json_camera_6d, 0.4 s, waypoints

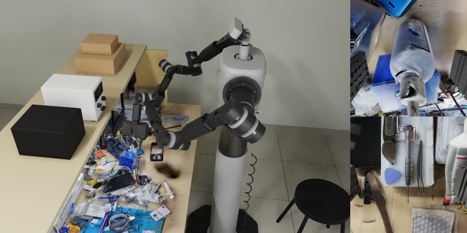R -146 -55 2168, -44 76 48, -6 -56 83, 79. L -234 170 1920, -12 96 26, 95 19 -26, 68. Camera 1314, 0 -83 -56
{"right": {"position": [-0.146, -0.055, 2.168], "rotation": [-0.896, -0.337, -0.290, -0.059, -0.557, 0.828], "gripper": 0.079}, "left": {"position": [-0.234, 0.170, 1.920], "rotation": [0.301, -0.217, 0.929, 0.946, 0.187, -0.263], "gripper": 0.068}}

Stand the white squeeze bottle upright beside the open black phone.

{"right": {"position": [-0.146, -0.055, 2.168], "rotation": [-0.895, -0.336, -0.292, -0.060, -0.558, 0.827], "gripper": 0.080}, "left": {"position": [-0.236, 0.193, 1.917], "rotation": [0.297, -0.221, 0.929, 0.949, 0.178, -0.261], "gripper": 0.068}}
